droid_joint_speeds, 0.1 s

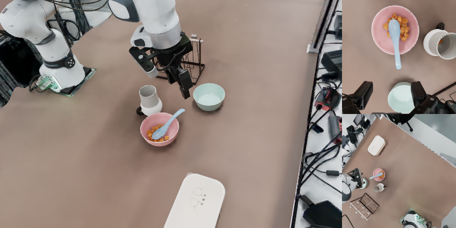R joints 4 12 -13 -116 9 131 111, 598 -70 180, 7 8 -99, -82 57 -1, 64. Camera 879 -595 741, -35 56 -75, 91 41 -12

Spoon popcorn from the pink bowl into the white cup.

[0.00, 0.02, 0.00, 0.00, 0.01, 0.01, 0.00, 0.00]
